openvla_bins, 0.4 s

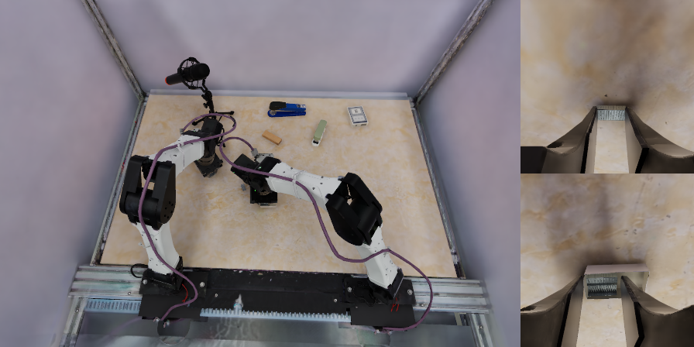R 13 90 958, 5 16 99, 100 -1 -5, 34. L -181 -6 1016, -19 19 96, 81 -53 27, 24. Camera 913, -1 -46 -89

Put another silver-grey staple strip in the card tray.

141 112 102 128 127 126 117 130 124 118 128 130 130 56
